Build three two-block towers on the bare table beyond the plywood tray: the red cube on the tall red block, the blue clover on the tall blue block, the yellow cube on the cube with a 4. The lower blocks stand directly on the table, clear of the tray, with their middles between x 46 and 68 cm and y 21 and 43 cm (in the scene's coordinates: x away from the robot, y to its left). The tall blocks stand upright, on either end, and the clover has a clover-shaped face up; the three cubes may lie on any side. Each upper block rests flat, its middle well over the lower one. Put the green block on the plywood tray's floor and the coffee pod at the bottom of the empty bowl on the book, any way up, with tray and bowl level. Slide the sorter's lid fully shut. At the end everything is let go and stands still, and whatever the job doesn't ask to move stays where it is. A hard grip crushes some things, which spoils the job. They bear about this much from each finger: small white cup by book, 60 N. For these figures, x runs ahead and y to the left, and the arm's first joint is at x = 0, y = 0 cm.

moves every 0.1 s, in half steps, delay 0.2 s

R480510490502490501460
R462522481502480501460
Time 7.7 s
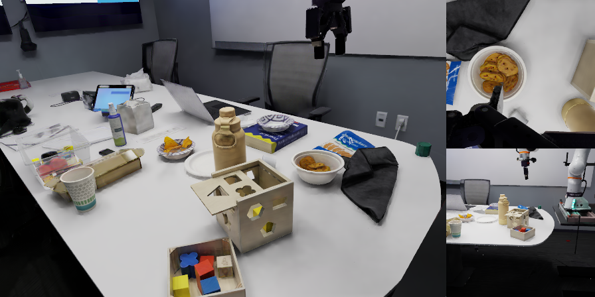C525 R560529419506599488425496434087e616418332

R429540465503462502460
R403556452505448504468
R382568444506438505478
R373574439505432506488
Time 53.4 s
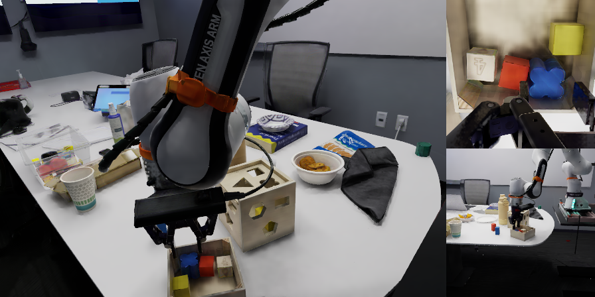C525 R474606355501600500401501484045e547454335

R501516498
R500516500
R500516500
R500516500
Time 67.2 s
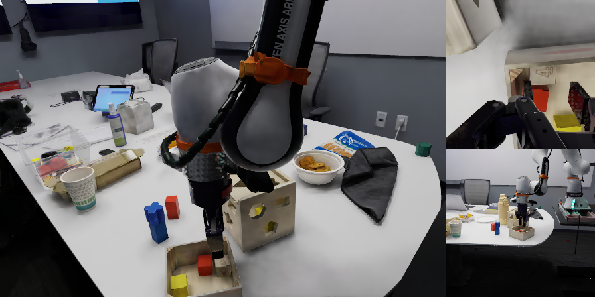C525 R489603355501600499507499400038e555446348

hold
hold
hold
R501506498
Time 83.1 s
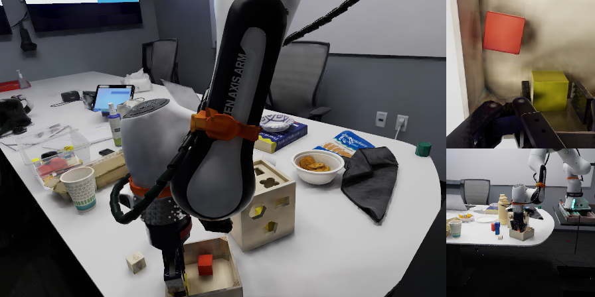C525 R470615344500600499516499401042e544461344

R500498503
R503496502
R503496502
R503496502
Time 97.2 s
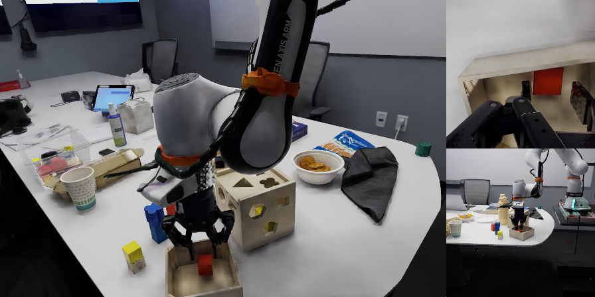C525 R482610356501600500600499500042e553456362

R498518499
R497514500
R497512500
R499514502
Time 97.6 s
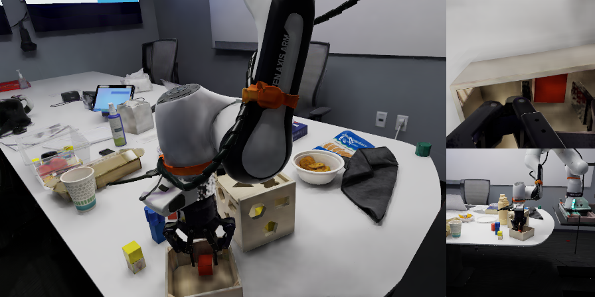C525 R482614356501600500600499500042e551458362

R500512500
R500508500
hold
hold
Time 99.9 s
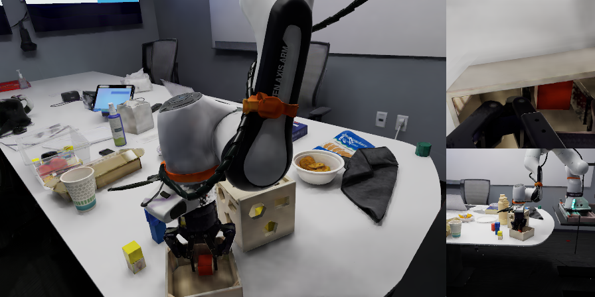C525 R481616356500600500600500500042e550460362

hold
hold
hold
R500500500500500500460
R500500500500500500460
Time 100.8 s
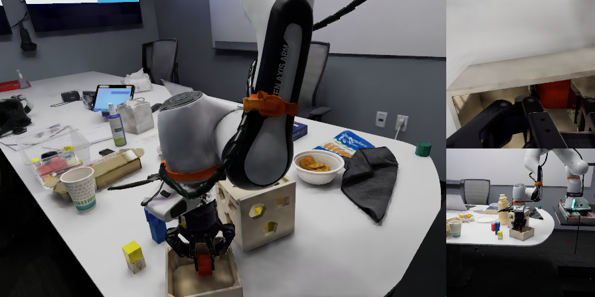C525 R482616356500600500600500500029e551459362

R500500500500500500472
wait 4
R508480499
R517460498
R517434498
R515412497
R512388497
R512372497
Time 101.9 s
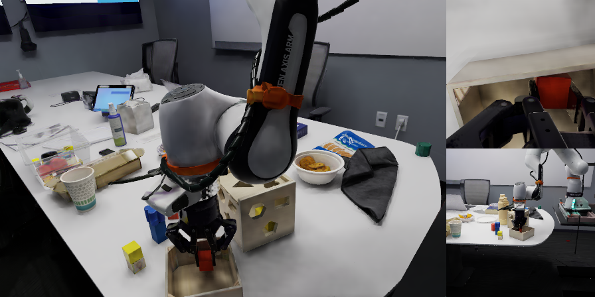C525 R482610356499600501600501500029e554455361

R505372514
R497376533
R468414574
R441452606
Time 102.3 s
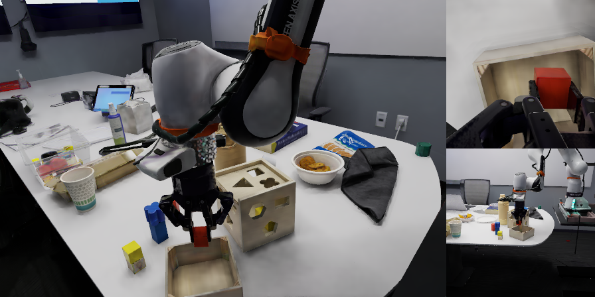C525 R481592358498600502600502498029e562445361

R423488628495498496490
R411512634492500497490
R408530631490500497490
R406540627490500497490
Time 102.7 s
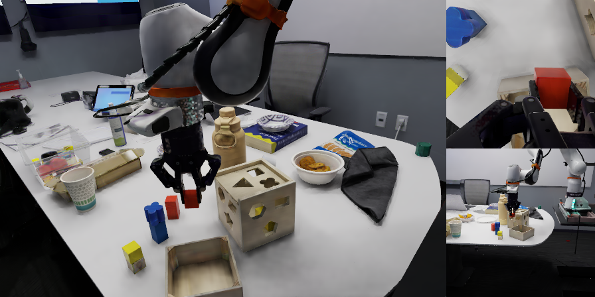C525 R475583376499600505600501498029e565444364

R409542617490498497490
R412540607488498499490
R424550585488498499490
R436560567490498500490
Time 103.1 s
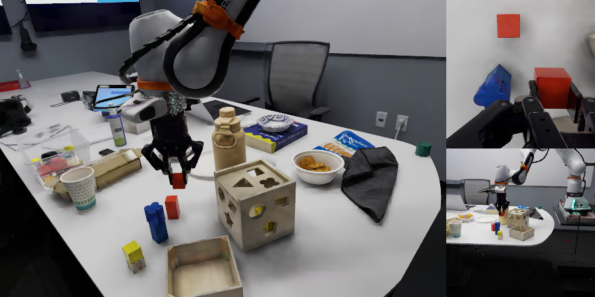C525 R465586395500600505600500497029e561454371

R452570539490498500490
R465574519491498498490
R475570506491496498490
R479564501494496498490
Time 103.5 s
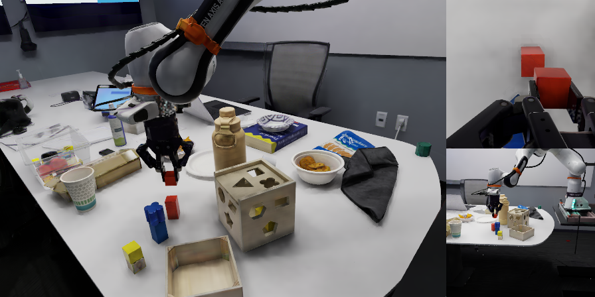C525 R460592403500600503600501495029e557463375

R480546500496496499490
R480532500496496499490
R482520501
R482516504
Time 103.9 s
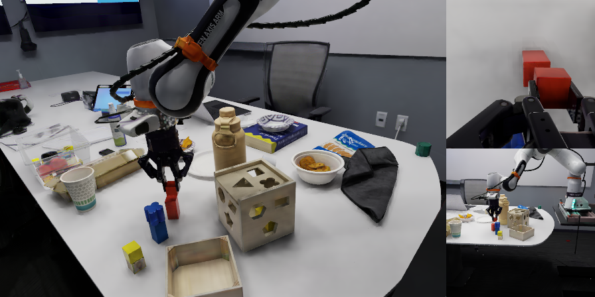C525 R459598403501600501600499495029e555468377

R485516503
R486516502
R488516499
R491512498
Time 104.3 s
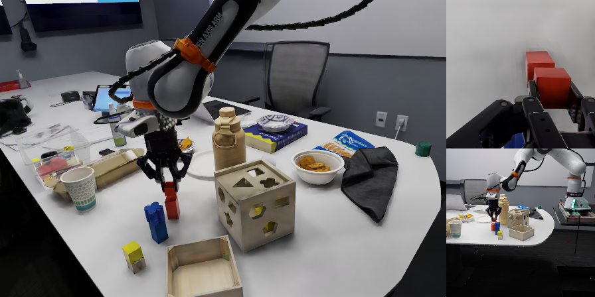C525 R458599404500600501600500496029e554469377

R494510498
R498508499
R500508500
R503508500
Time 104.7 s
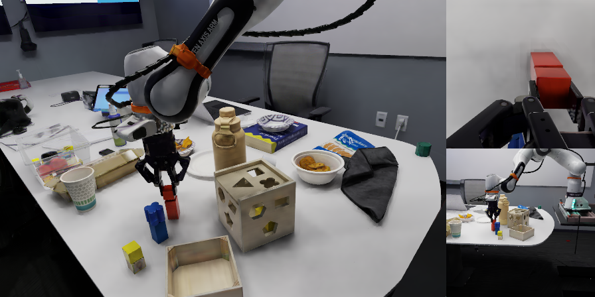C525 R457601403500600500600500497029e553472377

R503506500
hold
R504500498
R506500499
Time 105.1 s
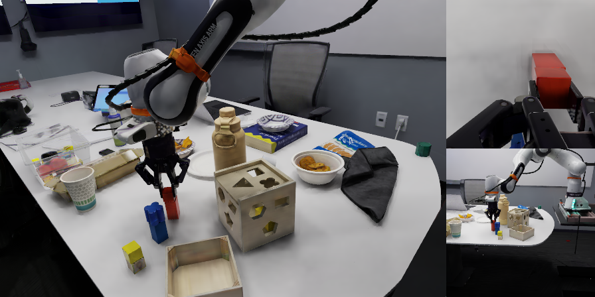C525 R456602404501600500600499497029e553473377

R506500499
R506500499
R506500499
R506500499
R506500499
R506500499
R506500499
R506500499
R506500499
R506500499
R506500499
R506500499500500500538
R506500499500500500538
R506500499500500500538
R498496499502500501529
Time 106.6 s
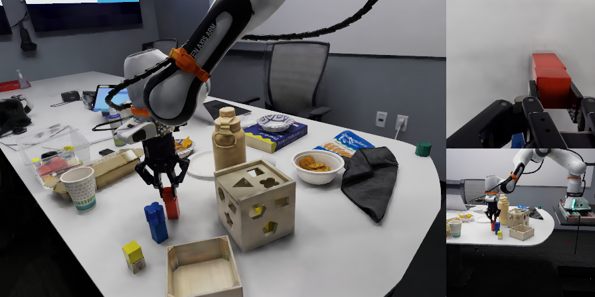C525 R457603404501600500600499497037e553473377

R491488498500500503520
R488488499502500504512
R491488498
R494492498
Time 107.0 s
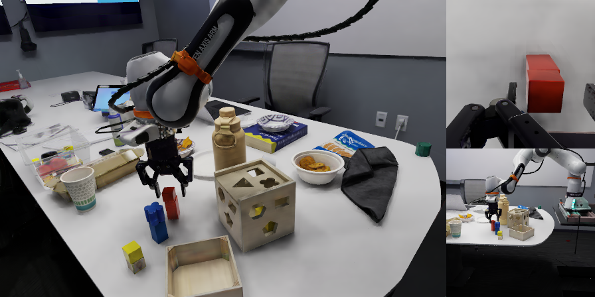C525 R458603404501600500600499497066e553473377

R498496496
R498500496
hold
hold
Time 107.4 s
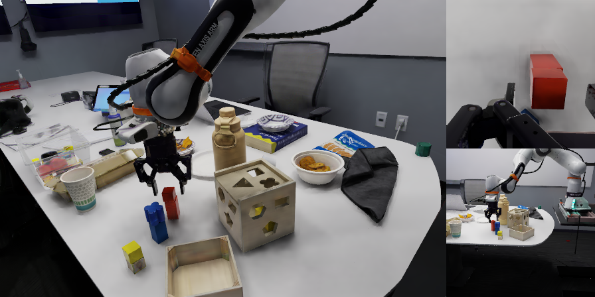C525 R457602404500600500600500497067e553472377

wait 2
R507480498
R515458494
R514426501
R514400508
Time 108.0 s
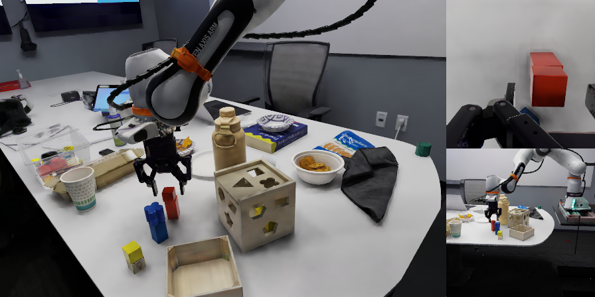C525 R457601403500600500600500497067e554470377

R507402556497522498500
R502414598496544495500
R503436636495560494500
R499456661495568494500
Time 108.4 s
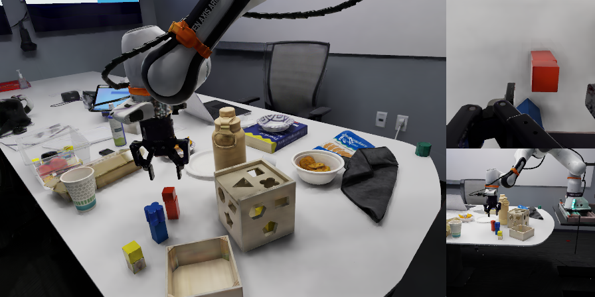C525 R457587408499600502599501490067e556465376

R508472669494572495500
R514488668492576497500
R534500661492576497500
R551508653492576497500
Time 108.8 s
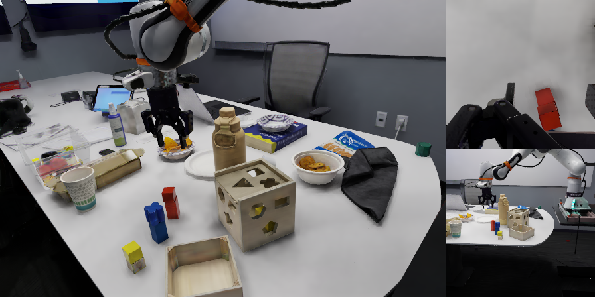C525 R461578432502600502590499456067e558467380

R571512644491574498500
R585514635491574498500
R601516621491574498500
R612520610490574500500
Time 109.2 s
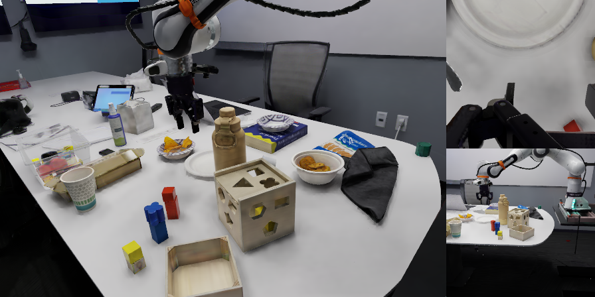C525 R472577455503600499566497425067e561473386

R626530583490578500500
R639538560490580500500
R646554520490582500500
R652560487493580499500
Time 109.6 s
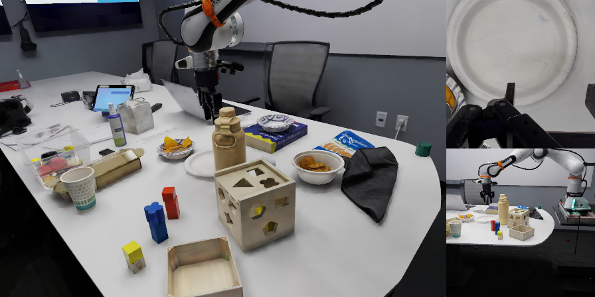C525 R491580471503600495532495405067e567473391

R645558453493574499500
R637554432493568499500
R620544424494558501500
R606536425494550501500
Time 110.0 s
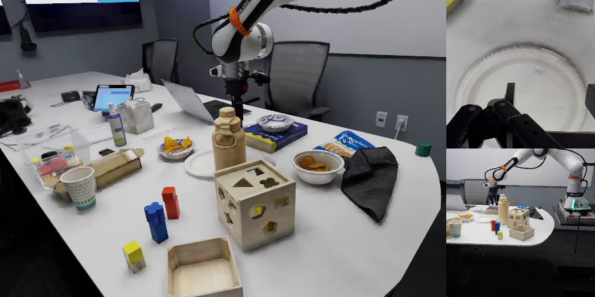C525 R511591471500600492493492401067e574467393

R586526435496540502500
R570518446496532502500
R542506462497520500500
R522498474497510500500
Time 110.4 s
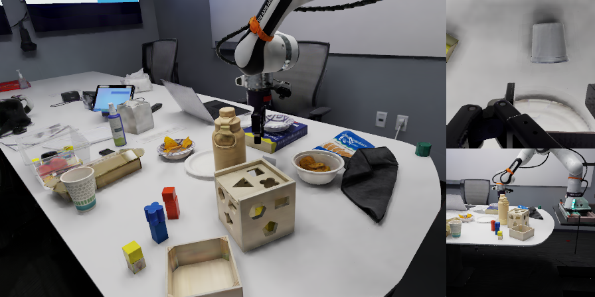C525 R525598463498600491471490405067e579460392

R505494486
R499494492
R496496495
R498498496
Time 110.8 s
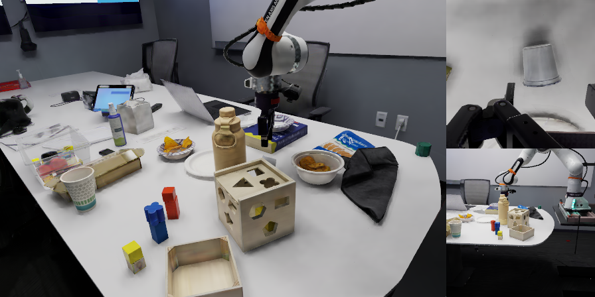C525 R528598461498600490467490406067e580457391

R497498498
hold
hold
hold
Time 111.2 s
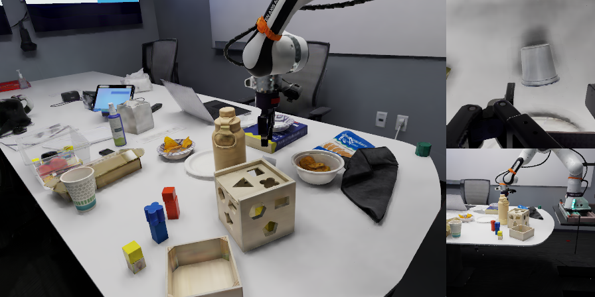C525 R528598460497599490466490407067e580457391

hold
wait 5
R502512501500486500500
R503526500500474500500
R504536501500472500500
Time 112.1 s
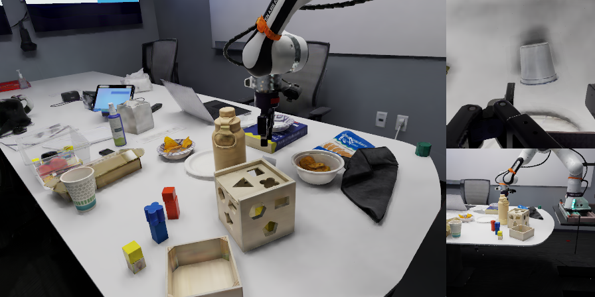C525 R528598460497599490468489406067e580457391

R503544502500476500500
R504548508501484498500
R503548512503490500500
R501548516503494500500
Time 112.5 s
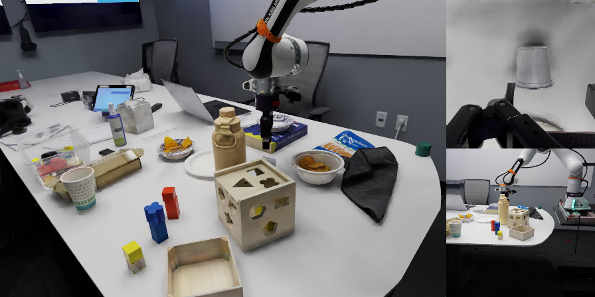C525 R528601458498599488479488403067e580458392

R498546519
R497538520
R496528522
R496522522
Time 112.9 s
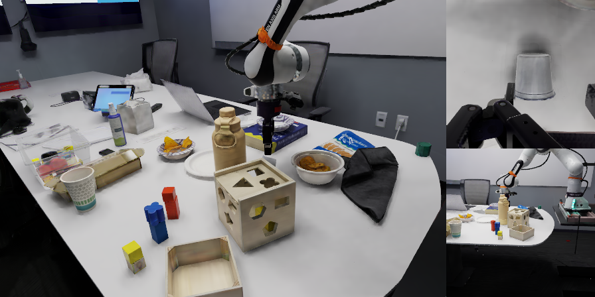C525 R529605458498599488481488403067e580460393

R494518521
R494516521
R494518521
R495516519
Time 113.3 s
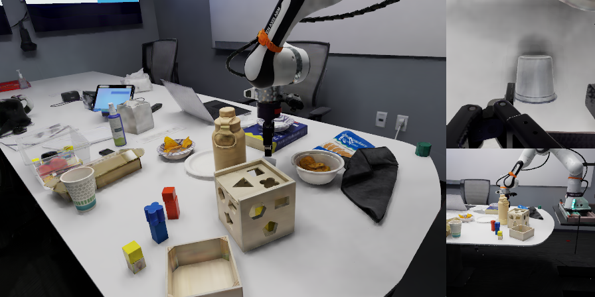C525 R529605458498599489481488402067e579461394

R497514513
R498518506
R497522500
R498524496
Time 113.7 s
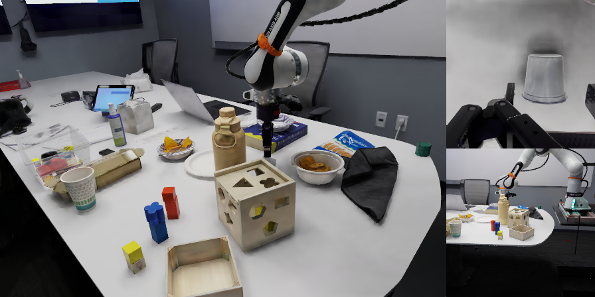C525 R529608461498599489483489402067e579464395

R496526495
R498526496
R498522496
R498518496
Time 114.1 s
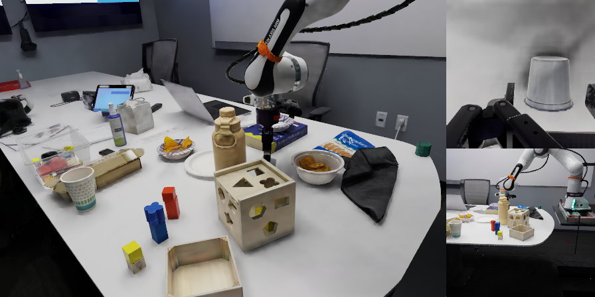C525 R529612460498599489483489402067e579467396

R498516496
R498514496
R498514496
R500510497
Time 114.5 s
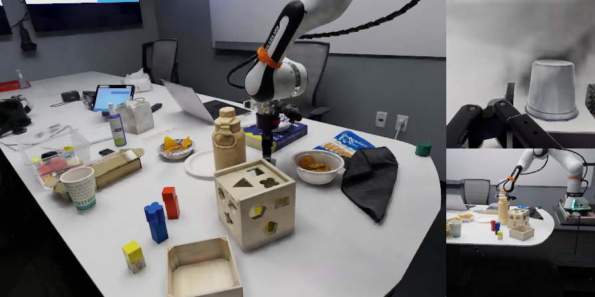C525 R528616460497599489483489402067e578469397

R500504497
hold
R500496497
R501494496
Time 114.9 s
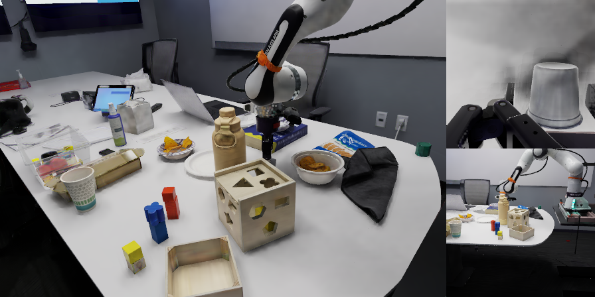C525 R528618460497599489483489402067e578471398

R501494496
R501494496
R501494496
R501494496
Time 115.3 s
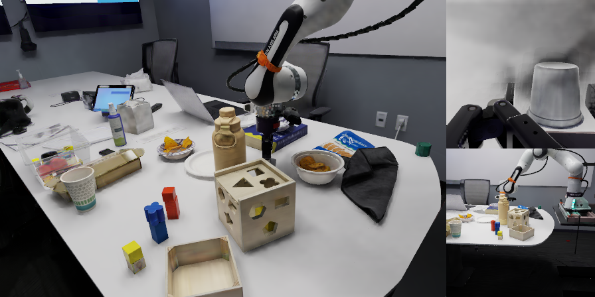C525 R528617460497599489482489402067e578471398

R502494497
R504494498
R506494499
R507496498
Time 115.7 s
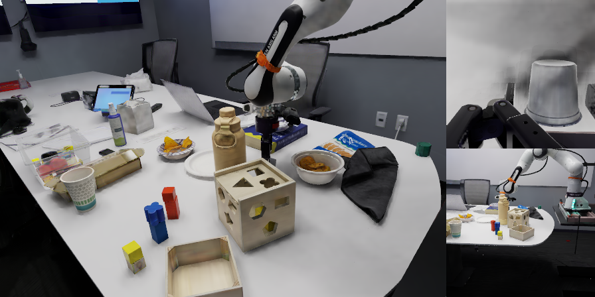C525 R528617460497599489482489402067e578471397

R507496498
R505498496
R504498495
R504500495
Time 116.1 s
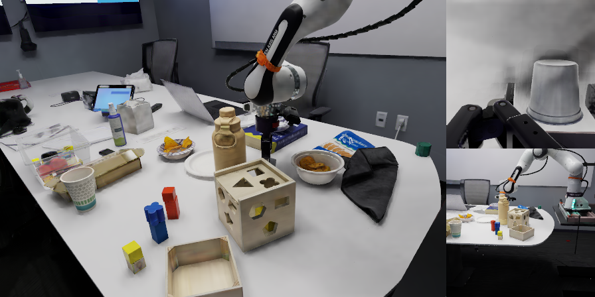C525 R528617460498599490482490402067e578470397

R501500496
hold
hold
hold
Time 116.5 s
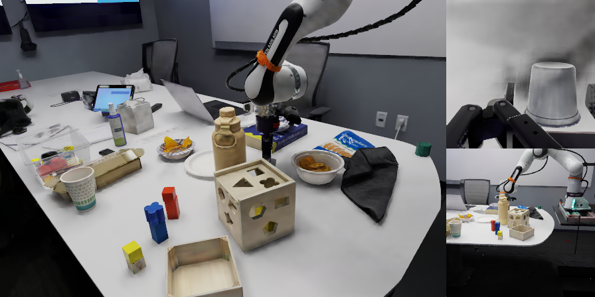C525 R528617460498599490482489402067e578470397

hold
R500500500500500500460
R500500500500500500460
R500500500500500500460
R500500500500500500460
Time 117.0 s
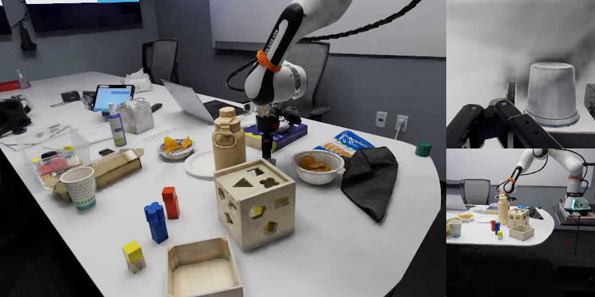C525 R528617459498599490482489402055e578470397

R500500500500500500460
R500502500500500500461
R500502500500500500461
R500500500500500500461
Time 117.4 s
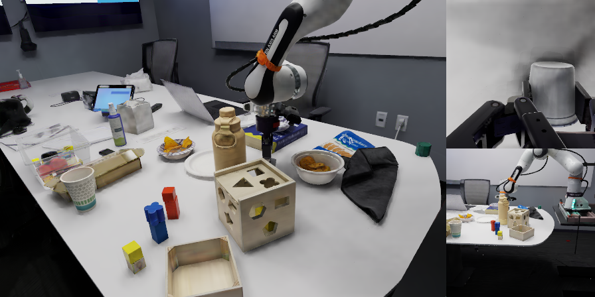C525 R528617459498599490482489402040e578469397

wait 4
R505480494
R508458486
R510426487
R509402489
R511382511502506501490
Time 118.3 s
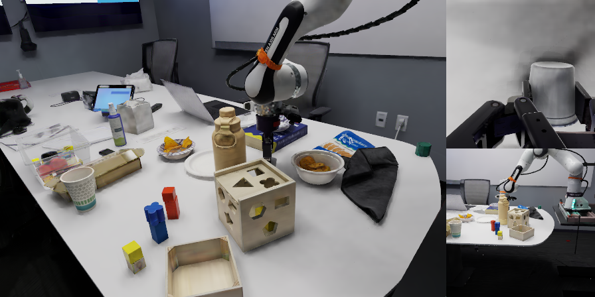C525 R529614459498599490482490402040e578466396

R518374529502510501490
R526392574505522506490
R534416610508534509490
R540446637511542511490
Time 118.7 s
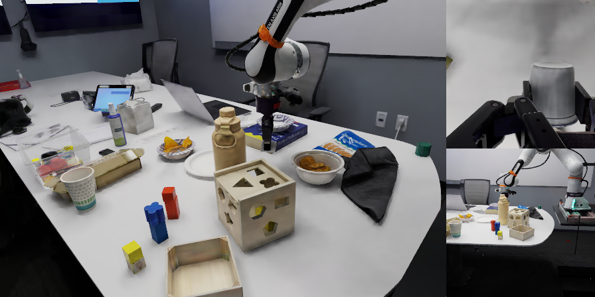C525 R530597464497600494478494403040e581458392

R540466657513546513490
R532478667516546512490
R525486674517546513490
R519494677519546512490
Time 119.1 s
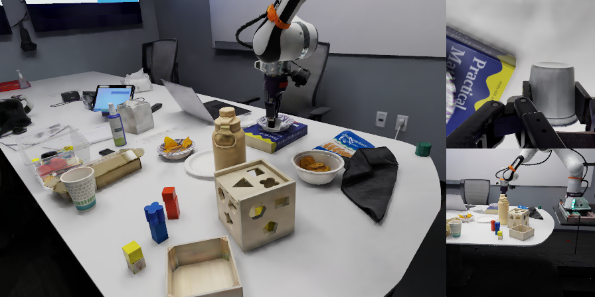C525 R538586484493600504458501409039e585457393

R517496680519546512490
R512518674520546510490
R510538667518542509490
R502574628512530507490
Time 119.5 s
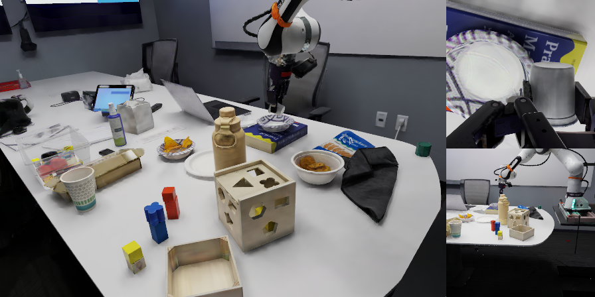C525 R544582507492598516438508422039e585465398

R494600592506516505490
R489606557502508504490
R488598539501504506490
R491566528
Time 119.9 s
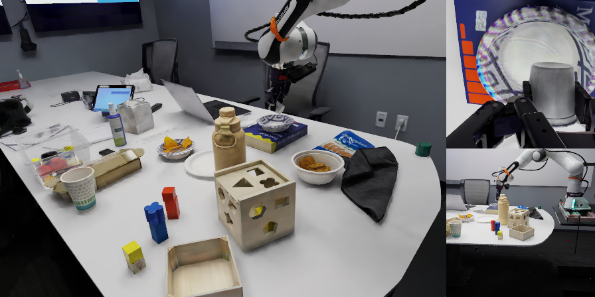C525 R545591520494597522429512431039e584478403

R493540525
R494520524
R496512522
R498516519
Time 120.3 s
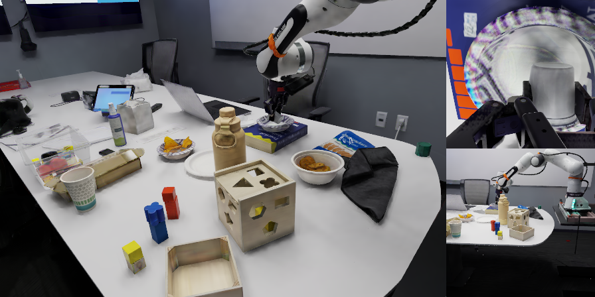C525 R544598521494597522429512431039e583486405

R501526516
R500530513
R499530512
R496526512
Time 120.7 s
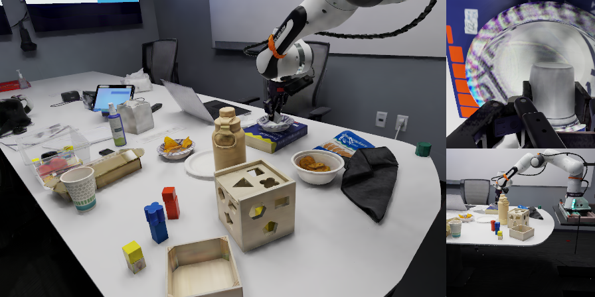C525 R545599522494597523428511431039e583488405

R496524512
R496518512
R497514513
R497510513
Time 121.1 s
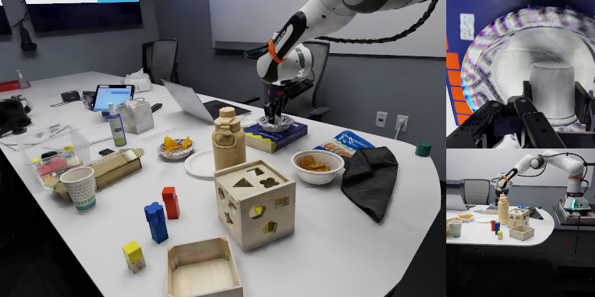C525 R545602522494597522428511431039e583490405

R497508513
R496506512
R497506510
R498506509
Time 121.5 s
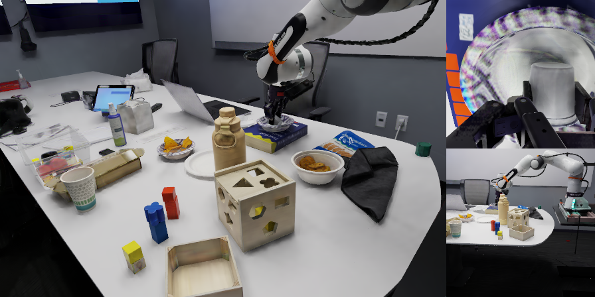C525 R544602523494597523428511431039e584491406

R498506506
R498504503
hold
R497498498
